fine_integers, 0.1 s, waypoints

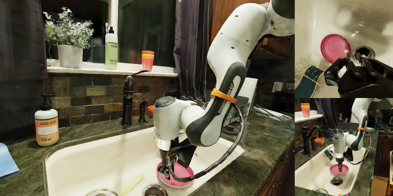R 497 211 -134, 8 -28 -96, -37 88 -29, 34. Camera 119 608 294, 81 -55 -20, -54 -84 7
49727,21053,-13371,-5972,30218,-4542,3391

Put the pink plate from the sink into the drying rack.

51086,21141,-13910,-5889,30013,-4973,3379
